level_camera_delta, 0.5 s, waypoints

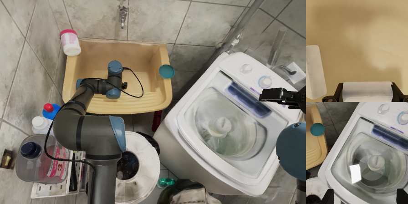R 423 411 224, 8 91 40, 98 0 -19, 88. L -80 1095 601, 0 99 14, 100 -1 3, 67. Camera 1721, 14 89 43, 99 -15 0

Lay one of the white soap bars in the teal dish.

R500500500500500500500 L504470504500500500459
